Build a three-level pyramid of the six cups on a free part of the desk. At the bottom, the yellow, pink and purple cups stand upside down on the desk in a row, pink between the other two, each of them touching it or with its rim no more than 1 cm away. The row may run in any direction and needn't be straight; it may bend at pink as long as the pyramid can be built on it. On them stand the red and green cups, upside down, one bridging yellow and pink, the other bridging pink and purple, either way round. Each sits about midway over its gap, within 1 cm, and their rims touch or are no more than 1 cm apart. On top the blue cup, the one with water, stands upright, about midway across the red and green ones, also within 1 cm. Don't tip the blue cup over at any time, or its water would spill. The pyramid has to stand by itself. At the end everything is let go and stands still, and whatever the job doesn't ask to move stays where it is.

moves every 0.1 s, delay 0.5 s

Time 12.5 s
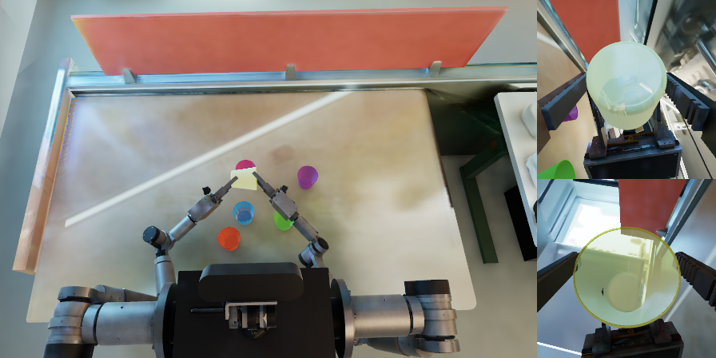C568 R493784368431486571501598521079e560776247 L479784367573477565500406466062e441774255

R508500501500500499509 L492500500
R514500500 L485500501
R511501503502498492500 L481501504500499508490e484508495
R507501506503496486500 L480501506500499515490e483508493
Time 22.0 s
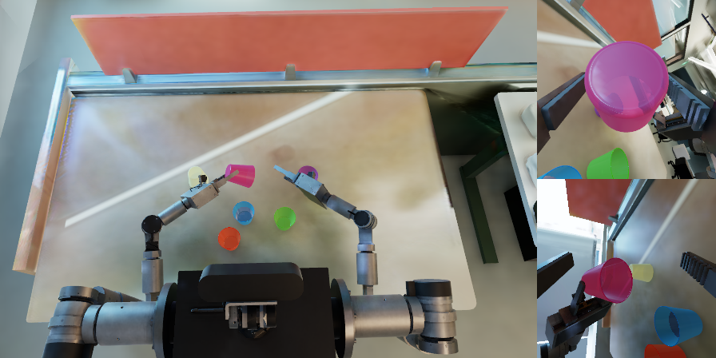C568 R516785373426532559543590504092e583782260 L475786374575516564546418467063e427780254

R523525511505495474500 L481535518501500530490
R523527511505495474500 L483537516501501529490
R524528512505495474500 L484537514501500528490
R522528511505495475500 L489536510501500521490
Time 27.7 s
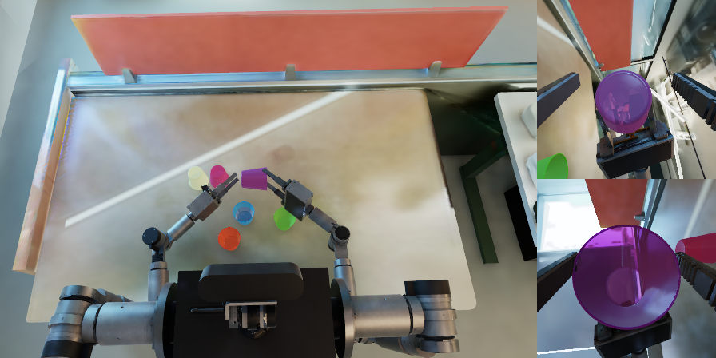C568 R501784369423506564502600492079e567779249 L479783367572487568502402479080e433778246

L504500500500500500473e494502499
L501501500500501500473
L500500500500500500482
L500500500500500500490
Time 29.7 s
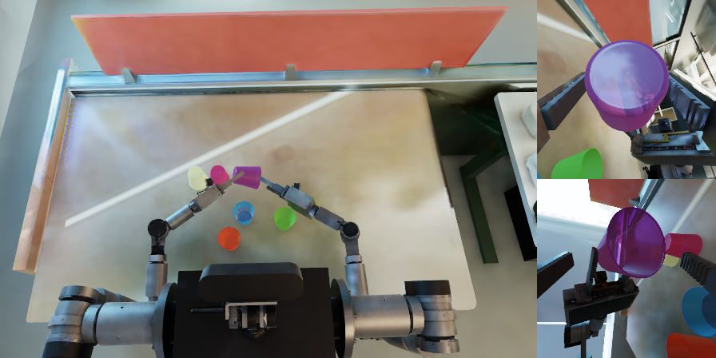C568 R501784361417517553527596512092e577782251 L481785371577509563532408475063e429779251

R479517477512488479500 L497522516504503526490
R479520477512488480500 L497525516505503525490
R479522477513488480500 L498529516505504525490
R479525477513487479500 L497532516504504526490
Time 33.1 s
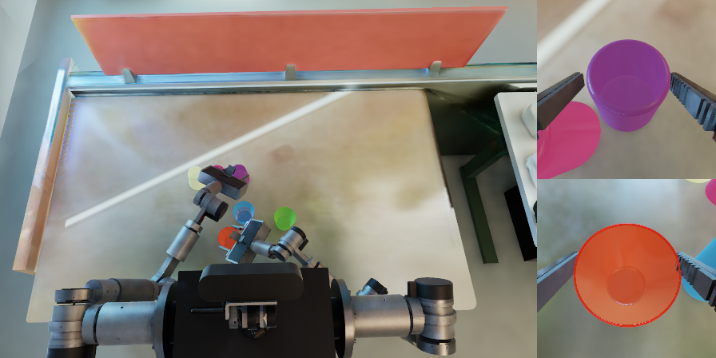C568 R468824326443574534550499587079e572781264 L476828391532574560589499454073e429775278

R512468515489511516490 L500465497499499492500
R515468519488513518490 L500465493498498485508
R517468520487513518490 L499465489496497479508
R518469521486513519490 L498467486496496475500
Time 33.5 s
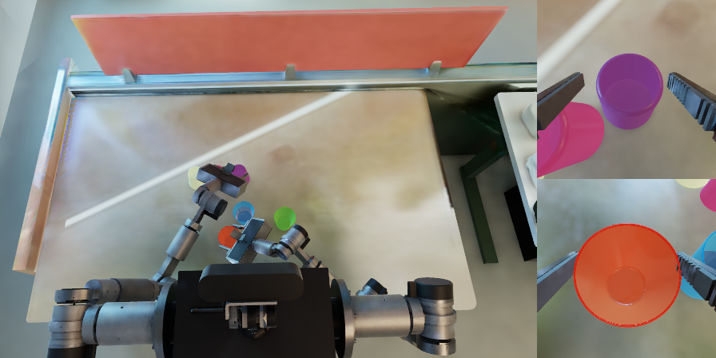C568 R469818326441574533551502586079e572781264 L476821391531574559589499455073e429775278

R518470522486513519490 L498468485496496474500
R518473522487513519490 L498472484496496475500
R518476521487513519490 L498475484496496475500
R518481521486514519490 L498480484496496474500e490508477
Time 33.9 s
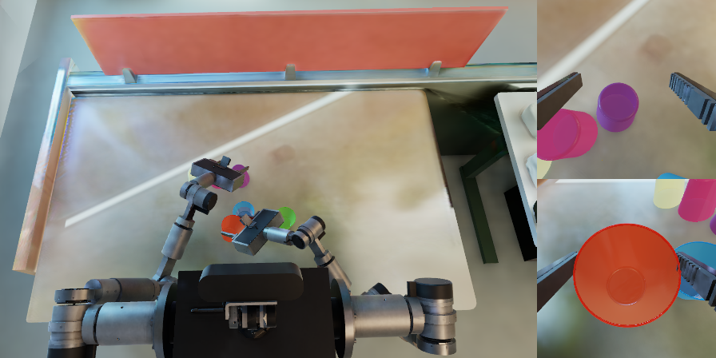C568 R474804333431564533561528574079e574781263 L477805390543569559588483456078e429775278

R518484521486514518490 L497483484496496474500e490507476
R518489521487513518490 L496488484496497475500
R518492522487513519490 L497491485496497474500
R518495522486513520490 L498495485496496474500
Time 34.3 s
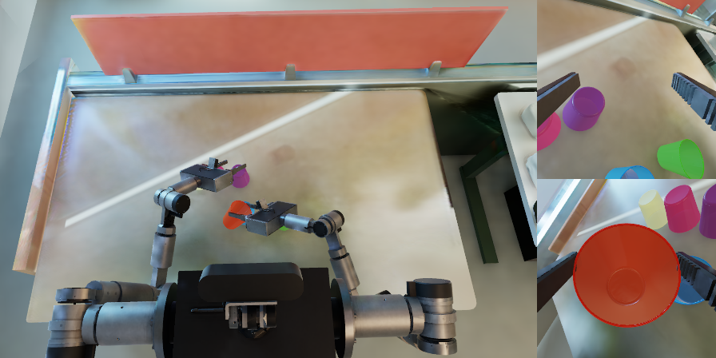C568 R481791343421551535561559552079e575782261 L476792383562551559578449463080e428777271

R517498521486513519490 L498498484496496475500
R518499521486514519490 L501499484496496474500
R518499521487514519490 L504499485495496474500
R516499519487513518490 L506500489496496478500
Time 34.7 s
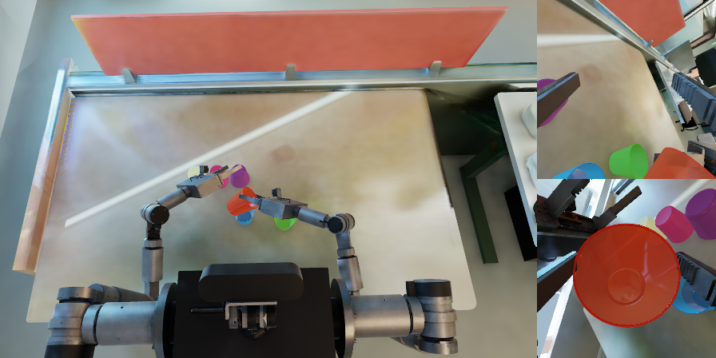C568 R489785352417537542550582526079e573781257 L475785377574527561554422469080e425780260

R514499517487512518490 L507500492497497481500
R509500512491509513490 L506499496498498489500
R505500507495505508490 L504499498499499495500
R502499503498502504490 L502500499
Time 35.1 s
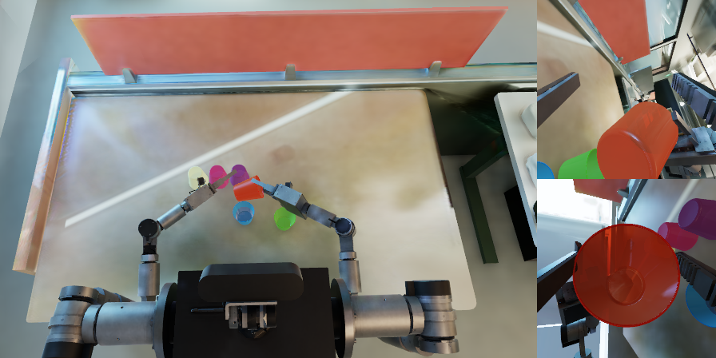C568 R496784362419524553527596499079e570780252 L475783370576500565522406475080e424781250

Re495498499
hold
hold
hold
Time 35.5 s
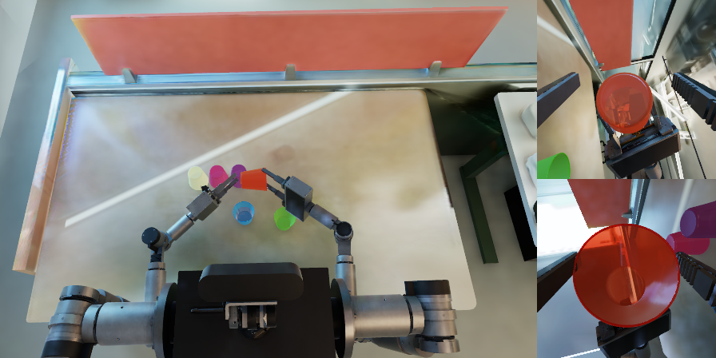C568 R501784368423516562505598481079e565778250 L478783367572486568501402478080e428779245

hold
L507500500
L513500499500501501500
L519500499
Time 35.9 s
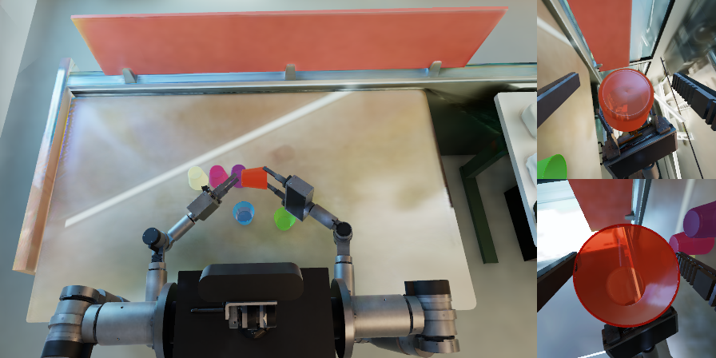C568 R502784369424515563502598479079e563778250 L478783367572485568500402478080e429779245

L522500500500501501500
L517500500
L510500500
L505500500500500500473
L501500500500500500473
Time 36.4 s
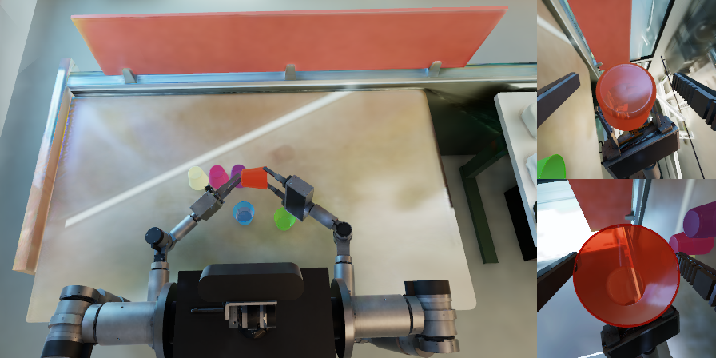C568 R502784369424515563502598479079e563778250 L482783367572486568501402478080e430779246

L500500500500500500482
L500500500500500500491
L500500500500500500491
L500500500500500500491
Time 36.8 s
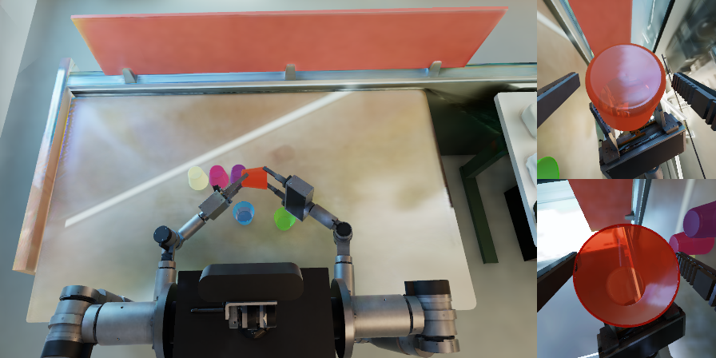C568 R502784369424515563502598479079e563778250 L488783367573486567501402478076e433778246

R501500500500500500514 L499500500
R502500500500500500514
R508501500500500499509 L492500500
R514501499 L485500500500500501490
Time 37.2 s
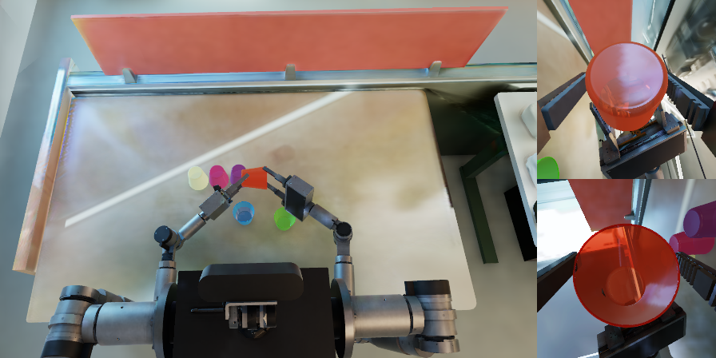C568 R502784369424515563502598479079e563778250 L488783368573486567501402478062e434778246

R515500496503497493500 L484501503500501508490
R514500494506494487500 L486501506501502514490
R511501490508491481500 L488501510503502520490
R509501487510490477500 L490501513504502525490
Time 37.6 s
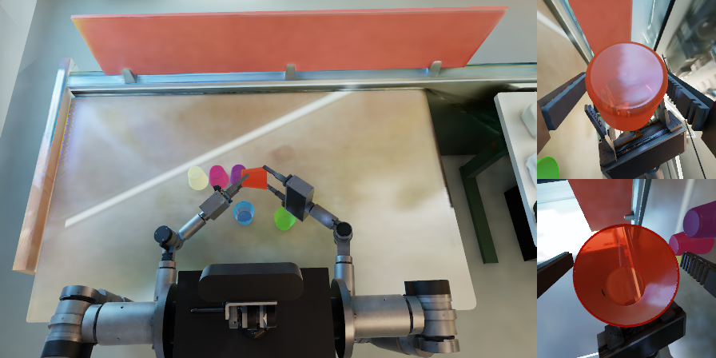C568 R502784369424515563503598479092e564778250 L488783367573486567501402478062e433778246

R508503486511489476500 L491501515504503526490
R508505485511489476500 L491502516504503526490
R508508485511489476500 L490503516504503527490
R508512485511489476500 L490504516503503526490
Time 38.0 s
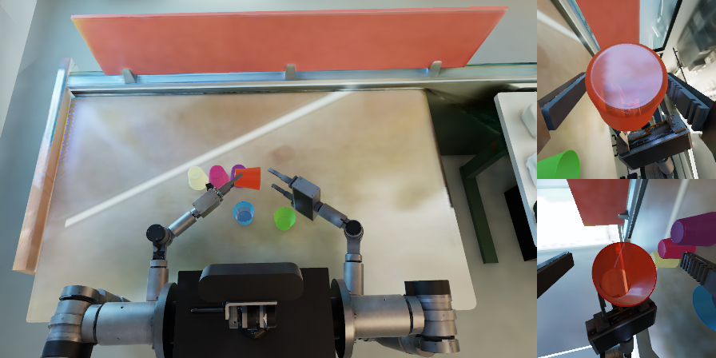C568 R508785367422522559517598486092e570780251 L481784369575497566515404478062e429779247

R508516485511489475500 L490506516503503526490
R508519485511489475500 L490509516504503526490
R508523486511489476500 L490511516504503526490
R508526485511489476500 L490512516503503526490
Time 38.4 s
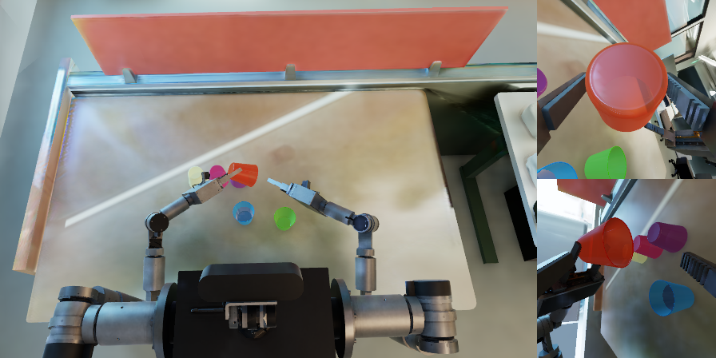C568 R511786360424540551550586507092e580782256 L477785375574524563549417473062e426780256

R508528485511489476500 L490513516503502526490
R508529485511489476500 L489514516503502525490
R508529486510490477500 L490516515503503525490
R507528488510490477500 L491516514503503525490
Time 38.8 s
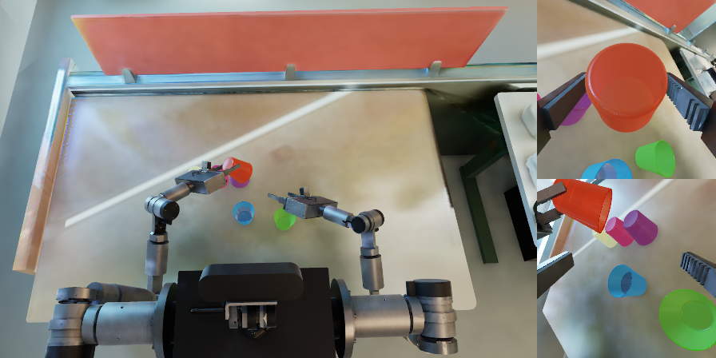C568 R514793354433557548574560531092e588783259 L473789381563549561575443467062e426778268

R505522491508492483500 L493514510503502518490
R504517494505495489500 L495514506502501512490
R502510498503498494500 L498513502501501506490
R500504499 L499509501
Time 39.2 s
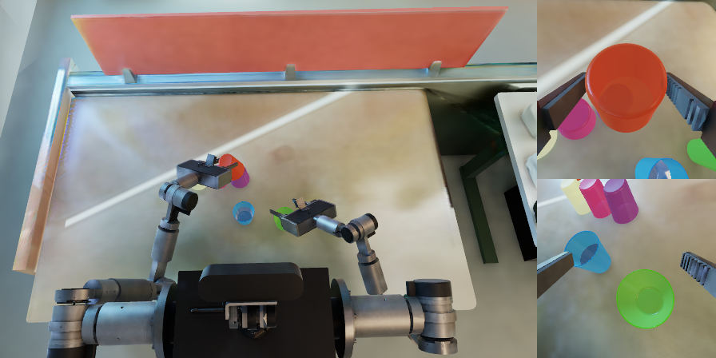C568 R518805348448570549582525552092e594783259 L469795387543568560590476463062e426776278

L499505500
L500503500
hold
hold
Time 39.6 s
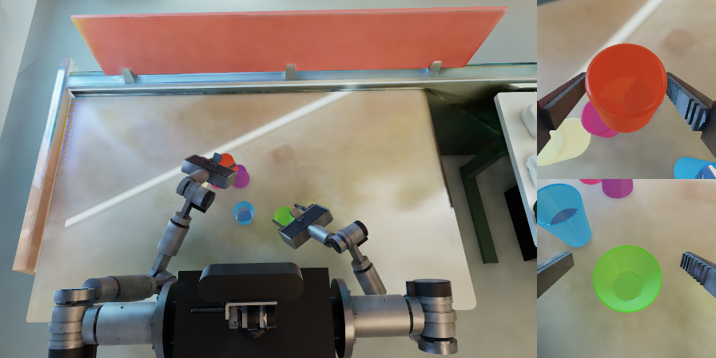C568 R520813344458575552579500562092e597783257 L466802390527575561592499460062e426774282

hold
hold
R499508501 L499502500
R498515503 L499504500
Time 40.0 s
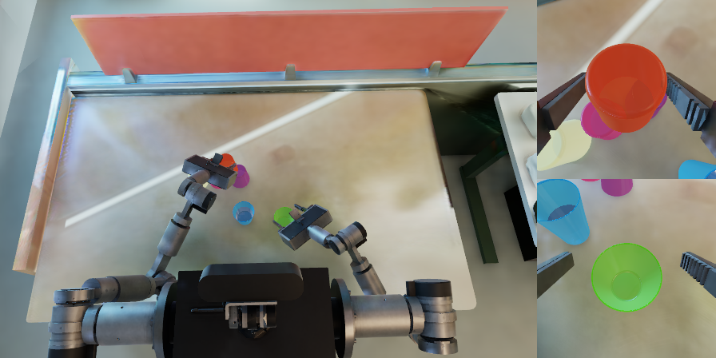C568 R520814344459575553578499562092e597783257 L467803391527574561591500459062e425774282

R498521502 L499505500
R498524502 L499506500
R500518501 L499505500
R500511500 L500503499
R500505500500499500477 L500501500499500500514
R500501500500499500477 L500500500499500500511
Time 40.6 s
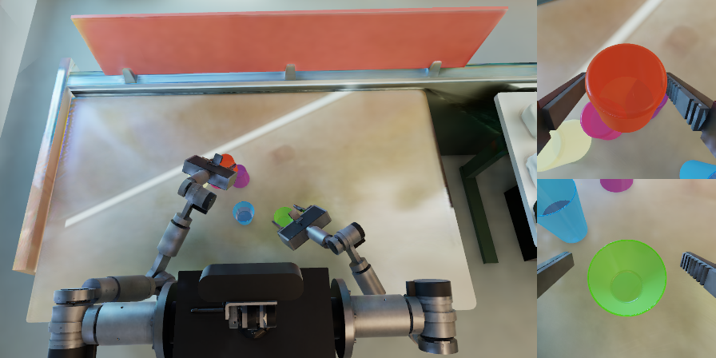C568 R519818345459575553579499562092e597783256 L466804391527574561591500459062e425775282

R500499500500500500486 L500501500500500500505
R500500500500500500490
R500500500500500500490
R500500500500500500490
